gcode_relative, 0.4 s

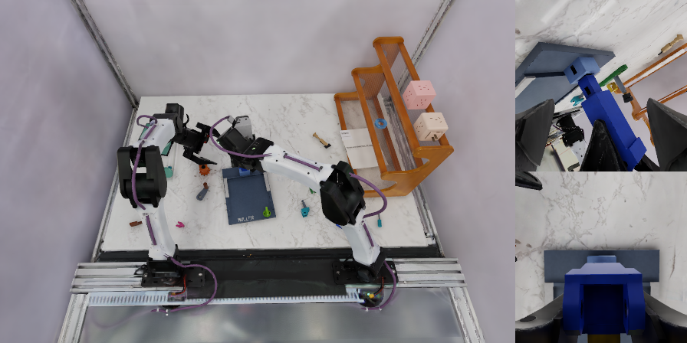R 372 82 119, 70 12 -70, 16 -99 0, 38. L 417 179 96, 16 -61 -78, 78 -41 48, 86. Camera -167 28 953, 50 0 -87, -1 -100 -1

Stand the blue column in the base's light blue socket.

T1 G91 G1 X5.8 Y-2.5 Z8.2 A-0.3 B-1.1 C-0.5 S0.0
T2 G91 G1 X0.0 Y0.0 Z0.0 A0.0 B0.0 C0.0 S86.0
